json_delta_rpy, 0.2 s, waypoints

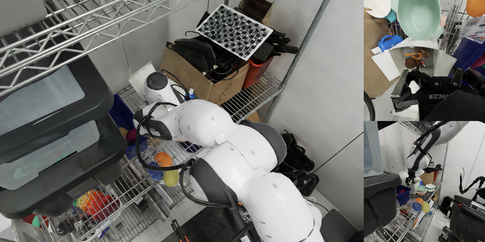R 790 -36 134, 32 -8 -95, -22 96 -15, 88. Camera 181 236 1098, 44 -30 -85, -56 -83 1

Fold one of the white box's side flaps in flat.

{"arm": {"position": {"x": 2.7, "y": -16.9, "z": 25.0}, "rotation": {"roll": 0.5, "pitch": 0.2, "yaw": 0.6}}}
